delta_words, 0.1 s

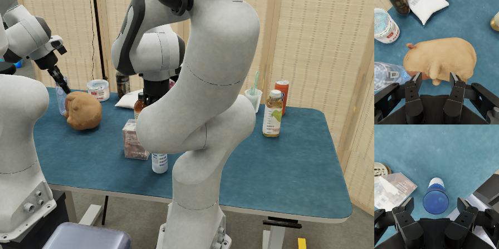R -90 531 961, -1 100 1, 54 1 -84, 78. L -474 546 1271, 33 93 18, 49 -1 -87, 52. Camera 713, 0 49 87, 100 0 0

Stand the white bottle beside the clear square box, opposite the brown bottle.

R right 1 down 24 tipaway 0 close 40 L open 1
